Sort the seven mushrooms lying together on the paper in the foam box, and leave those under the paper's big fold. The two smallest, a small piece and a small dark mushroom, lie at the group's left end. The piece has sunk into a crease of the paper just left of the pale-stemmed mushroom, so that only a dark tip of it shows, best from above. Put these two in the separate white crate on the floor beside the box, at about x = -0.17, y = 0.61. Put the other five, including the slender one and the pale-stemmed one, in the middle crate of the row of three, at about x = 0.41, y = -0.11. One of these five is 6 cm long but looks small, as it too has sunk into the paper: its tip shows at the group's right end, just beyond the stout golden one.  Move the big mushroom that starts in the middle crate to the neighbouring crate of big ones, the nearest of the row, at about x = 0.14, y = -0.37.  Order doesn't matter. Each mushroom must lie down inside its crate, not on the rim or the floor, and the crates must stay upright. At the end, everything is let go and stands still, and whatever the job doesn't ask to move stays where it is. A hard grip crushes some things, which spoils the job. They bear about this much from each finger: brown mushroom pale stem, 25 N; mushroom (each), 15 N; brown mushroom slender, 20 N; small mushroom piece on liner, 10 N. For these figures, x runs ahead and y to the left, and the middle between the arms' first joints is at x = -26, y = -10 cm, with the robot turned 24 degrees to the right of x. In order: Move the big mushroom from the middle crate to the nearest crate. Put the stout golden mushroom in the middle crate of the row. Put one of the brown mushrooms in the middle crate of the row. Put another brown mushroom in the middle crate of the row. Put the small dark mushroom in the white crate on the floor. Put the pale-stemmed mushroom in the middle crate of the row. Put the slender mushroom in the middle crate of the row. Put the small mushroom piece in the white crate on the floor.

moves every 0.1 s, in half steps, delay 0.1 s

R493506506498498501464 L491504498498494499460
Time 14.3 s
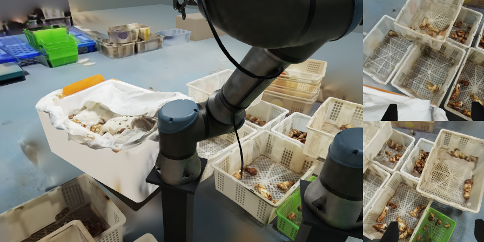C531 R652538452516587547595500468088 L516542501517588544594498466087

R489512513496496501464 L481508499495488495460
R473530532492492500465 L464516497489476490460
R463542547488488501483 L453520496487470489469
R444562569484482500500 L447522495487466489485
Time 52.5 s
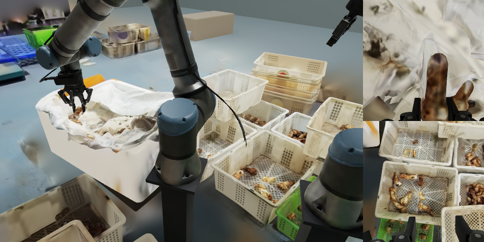C531 R642560487472593523565500576050 L391631485502599486401500488033

L499496502
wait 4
L510492499
L519486501
L544466503502502501500
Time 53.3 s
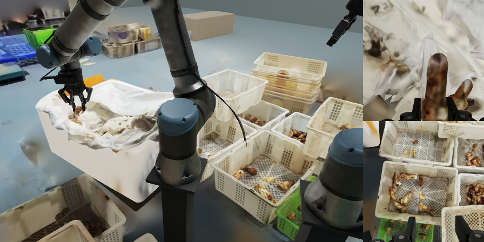C531 R642560487472593523565500576050 L392629485501599486401500489033

L564452506505504503500
L592436519505506505500
L605434530505506503500
L618438550503506503500
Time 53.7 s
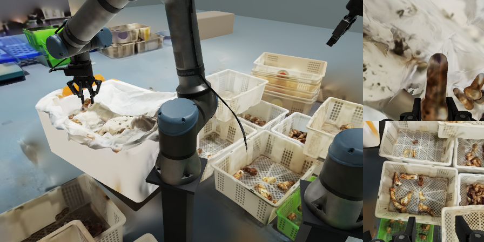C531 R642560487472593523565500576050 L404620487499599489400498491033

L621446559503506503500
L624460571501508504500
L623468573501508504500
L622478580499510504500
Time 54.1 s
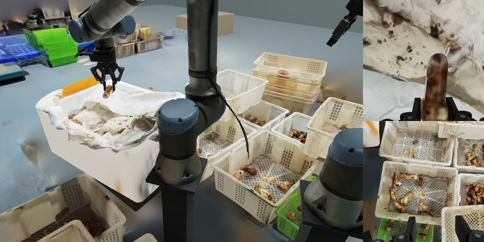C531 R642560487472593523565500576050 L427611499496600491400496495033

L621482582499510504500
L622490586497510505500
L622496586497510503500
L622504588495510505500
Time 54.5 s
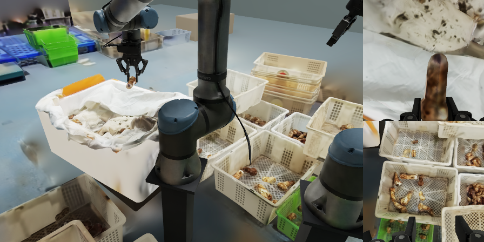C531 R642560487472593523565500576050 L449607514493599491400493502033

L622508586495510505500
L624518585495510505500
L623522583495510505500
L617540575495512505500
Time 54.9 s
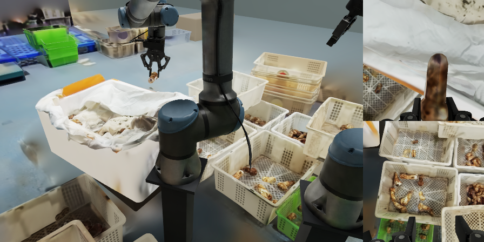C531 R642560487472593523565500576050 L472609531489599489401490508033

L610554566495512505500
L599582553497514505500
L592598544498514507500
L584618528500516508500
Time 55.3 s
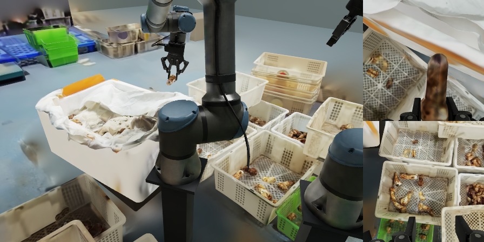C531 R642560487472593523565500576050 L494622544484598489403486518033

L580628520498516509500
L573638512498518509500
L569642509498518509500
L565642504498518509500
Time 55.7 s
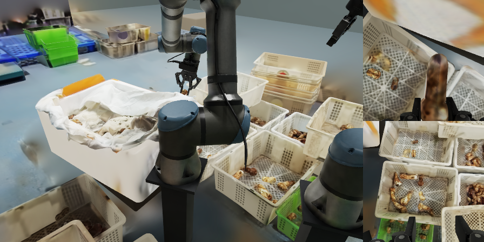C531 R642560487472593523565500576050 L507642547478597490406482527033

L565642504498516509500
L563644502497516511500
L561644503497516513500
L558644499497518513500
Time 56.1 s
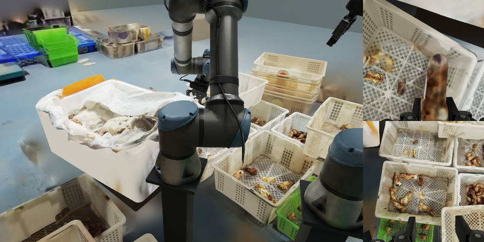C531 R642560487472593523565500576050 L519668548471595492410476537033

L555642498499518511500
L550644495498518509500
L548644496500516508500
L544648493500516508500
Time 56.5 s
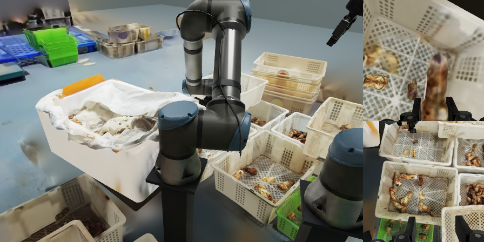C531 R642560487472593523565500576050 L529693548464593495417471547033

L542648493500516508500
L535648493498516507500
L532644496497516505500
L522628496494514502500
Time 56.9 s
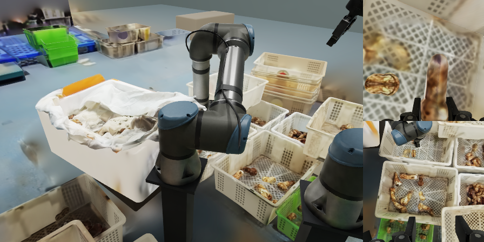C531 R642560487472593523565500576050 L538723548460592499424467556033

L516612498494510500500
L510576497494506500500
L507554496496504499500
L501524496498502501511
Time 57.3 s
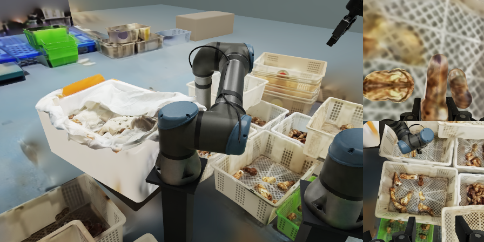C531 R642560487472593523565500576050 L540738548460592499427469560033

L499512496498502501511
L497504497500500500510
L499504496
L499504496
